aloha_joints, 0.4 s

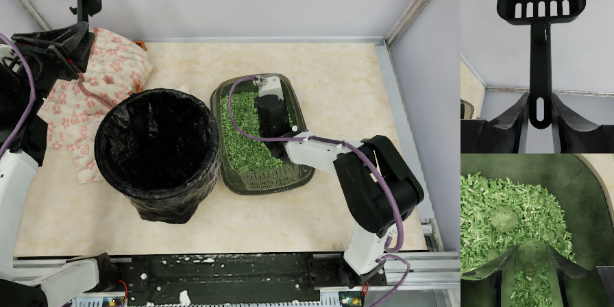R joints 30 114 61 19 31 1, 463 -145 30, 85 -10 -51, 4 -96 26, 31. L joints 9 77 65 11 24 -93, 447 271 370, 97 -26 -2, 3 4 100, 21. Camera 39 3 789, 35 -2 -94, -2 -100 1
[0.154, 1.349, 1.137, 0.200, 0.415, -1.616, 0.25, 0.521, 1.992, 1.058, 0.330, 0.537, 0.024, 0.36]

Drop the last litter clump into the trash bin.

[0.154, 1.349, 1.137, 0.200, 0.415, -1.616, 0.00, 0.584, 1.791, 1.255, -0.118, 0.565, 0.053, 0.00]
